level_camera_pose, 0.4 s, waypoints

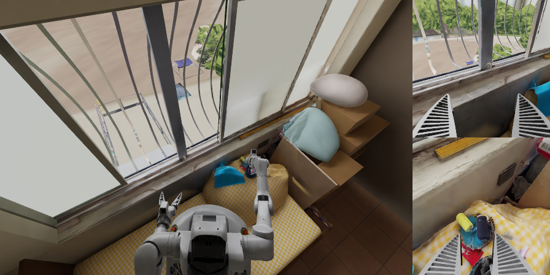R 366 1296 806, 12 83 55, 98 0 -21, 58. L -247 1139 449, 3 38 92, 100 -1 -2, 119. Camera 1675, -1 77 64, 100 1 0
R592824452512583555598500479058 L438785362503538592600499498119

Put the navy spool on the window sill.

R598833460510581557598500483062
